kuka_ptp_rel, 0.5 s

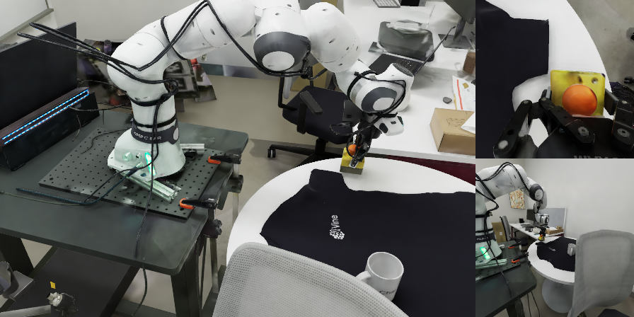R joints 0 60 33 -90 -31 126 42, 535 313 51, -26 -2 -97, -5 100 -1, 76. Camera 517 -877 907, -24 76 -61, 95 31 0

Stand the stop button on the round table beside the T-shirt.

PTP_REL {A1 0.50, A2 -0.28, A3 -0.62, A4 0.00, A5 0.77, A6 0.21, A7 -0.40}
GRIP(35.9)
